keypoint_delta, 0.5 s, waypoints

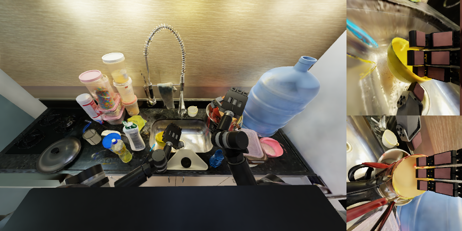R 313 494 550, -36 11 93, 92 23 33, 38, tips -22 92 161, -34 130 158, -38 151 134, -35 170 108. L -13 807 463, 57 78 26, 47 -5 -88, 0, tips -12 -101 154, -26 -110 131, -26 -106 87, -26 -124 63. Base. Camera 724, 0 74 67, 100 0 0

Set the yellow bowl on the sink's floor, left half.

R500500500504502501496500498t500500500i499500500m500500500r500500500 L502502500510501476484503526t494502502i490481517m489458535r489459532 B500500500
